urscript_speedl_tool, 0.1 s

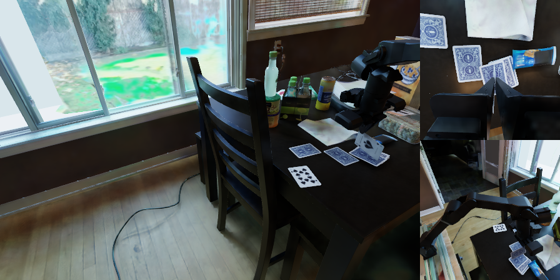R 452 367 596, 13 98 17, 94 -18 29, 0. Camera 464, -3 53 85, 100 6 0

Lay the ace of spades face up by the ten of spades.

speedl(in_tool([-0.006, -0.063, -0.031, 0.31, 0.12, 0.47]), a=5)
rq_move(255)
